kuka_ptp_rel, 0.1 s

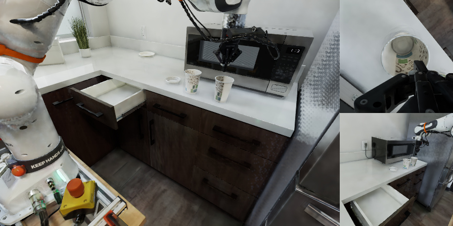R joints -10 36 -14 -71 10 107 -76, 694 -245 164, 3 1 -100, -78 62 -1, 0. Camera -44 -509 405, 66 51 -55, 62 -78 2

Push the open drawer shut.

PTP_REL {A1 1.15, A2 -2.97, A3 -0.40, A4 -4.93, A5 -0.24, A6 2.36, A7 2.72}
